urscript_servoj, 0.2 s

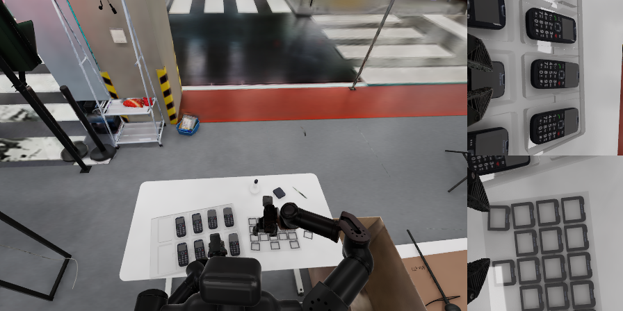R joints -84 -52 100 -106 -156 26 -69, 394 -177 109, 4 0 -100, -9 -100 -1, 59. L joints 1 21 -40 -119 53 33 69, 396 73 30, 70 9 -70, 14 -99 1, 21. Camera -55 1 1279, 65 -2 -76, -3 -100 1
servoj([-1.4581, -0.9160, 1.7433, -1.8584, -2.7210, 0.4576, -1.2112]) # right
rq_move(95) # right
servoj([0.0232, 0.3613, -0.6929, -2.0704, 0.9169, 0.5767, 1.1958]) # left
rq_move(198) # left

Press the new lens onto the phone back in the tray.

rq_move(91) # right
servoj([0.0352, 0.3811, -0.6717, -2.1277, 0.9481, 0.5987, 1.2282]) # left
rq_move(154) # left
